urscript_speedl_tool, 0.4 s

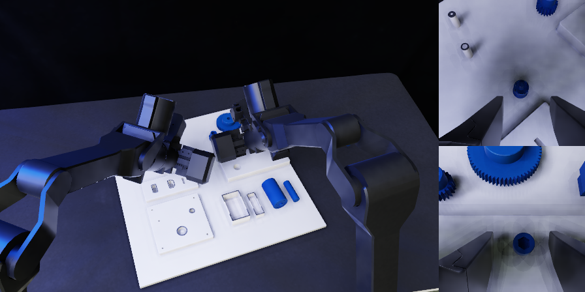R 57 699 616, -21 77 61, 94 -1 33, 35. L -92 667 541, 23 77 59, 93 0 -36, 29. Camera 734, -1 76 65, 100 1 0

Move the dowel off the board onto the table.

speedl(in_tool([0.001, -0.001, -0.001, 0.00, 0.00, 0.01]), a=5) # right
rq_move(241) # right
speedl(in_tool([-0.003, -0.002, 0.000, -0.01, 0.00, 0.00]), a=5) # left
rq_move(167) # left
